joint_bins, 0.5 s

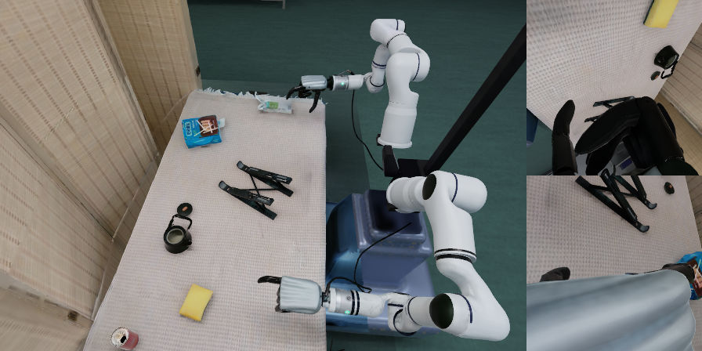R joints 2 -66 2 -89 -94 86 9, 307 -386 196, 41 61 -67, 88 -9 46, 105, tips -16 67 146, -16 160 147, -28 76 93, -40 83 74, -56 82 64. L joints -9 -67 -4 -97 83 83 14, 360 375 194, 44 -54 -71, 86 2 52, 101, tips 28 64 142, 35 156 145, 35 79 83, 46 83 66, 66 81 64. Camera 380 613 1061, 5 -58 -81, -100 -8 0

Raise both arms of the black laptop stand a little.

132 122 130 86 153 109 101 233 128 131 127 127 125 129 128 128 128 128 128 128 128 128 128 98 142 121 89 83 85 142 255 128 128 128 128 128 128 128 128 128 128 128 128 128 128 128
